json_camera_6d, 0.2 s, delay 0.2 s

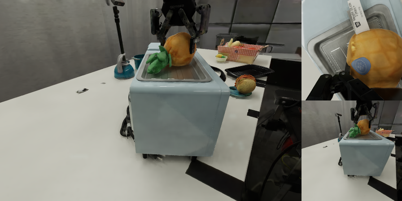R 69 -131 392, 4 87 48, 86 21 -46, 75. Camera 317, -3 -86 -51
{"arm": {"position": [0.069, -0.131, 0.392], "rotation": [0.508, -0.437, 0.742, 0.860, 0.214, -0.462], "gripper": 0.075}}

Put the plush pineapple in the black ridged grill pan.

{"arm": {"position": [0.068, -0.126, 0.395], "rotation": [0.517, -0.451, 0.728, 0.856, 0.241, -0.458], "gripper": 0.035}}
